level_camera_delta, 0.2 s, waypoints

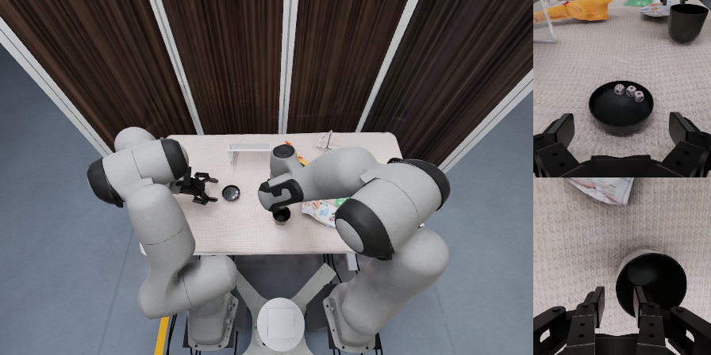R 48 1006 491, 1 100 -6, -1 -6 -100, 28. L -234 1048 574, 88 47 6, 8 0 -100, 85. Camera 1099, -1 85 52, 100 1 0

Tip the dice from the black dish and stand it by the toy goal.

R501489499500500500500 L500500500500500500500
